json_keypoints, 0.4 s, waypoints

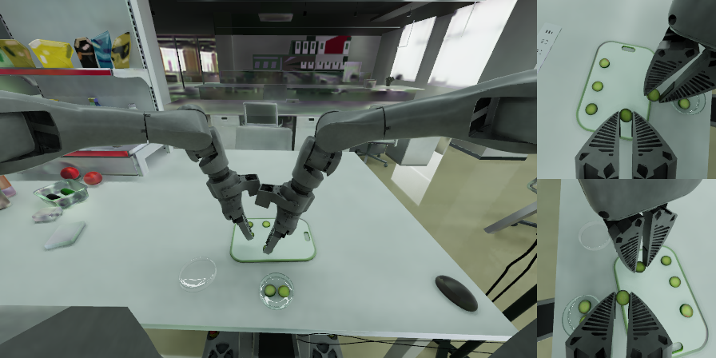R 189 19 65, 6 32 -95, 98 -22 -2, 29. L 242 86 66, 6 -27 -96, -97 -23 1, 26. Base. Camera -240 26 557, 87 -1 -50, -1 -100 1
{"right": {"points": [182.7, -19.2, 178.4, 165.5, 24.8, 65.4, 213.5, 14.2, 64.6]}, "left": {"points": [235.7, 119.1, 181.4, 220.0, 81.0, 66.4, 264.8, 91.8, 65.9]}, "base": [0.0, 0.0, 0.000]}

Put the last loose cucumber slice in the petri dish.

{"right": {"points": [128.5, -91.3, 166.7, 105.5, -37.1, 59.5, 152.4, -38.5, 59.0]}, "left": {"points": [137.5, 104.1, 170.9, 116.2, 49.5, 63.8, 160.7, 51.5, 63.2]}, "base": [-0.1, 0.0, 0.000]}
